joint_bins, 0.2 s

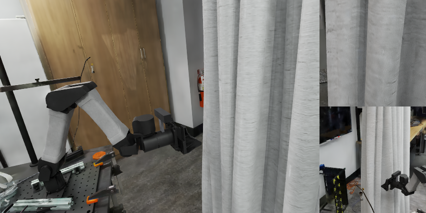R joints -13 118 54 62 -23 -2, 535 -62 122, 99 16 -3, 16 -99 2, 73. Camera 333 -625 470, 16 94 -32, 97 -21 -15

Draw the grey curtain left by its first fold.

128 135 131 136 128 130 255
